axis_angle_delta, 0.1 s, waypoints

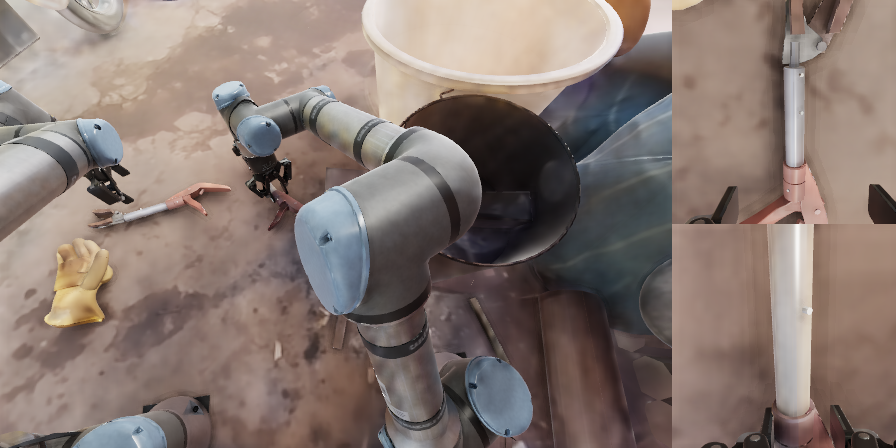R 561 54 37, -21 -22 -95, 50 -86 8, 42. L 559 421 125, 6 -21 -98, 97 25 0, 88. Camera 77 0 752, 45 -12 -88, -15 -99 6

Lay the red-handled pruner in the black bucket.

right position: -2.4 0.2 8.3; rotation: -0.19 0.10 -0.98 4.7; gripper: 0.2
left position: 0.0 0.0 0.0; rotation: 0.11 0.98 -0.14 0.4; gripper: 8.7
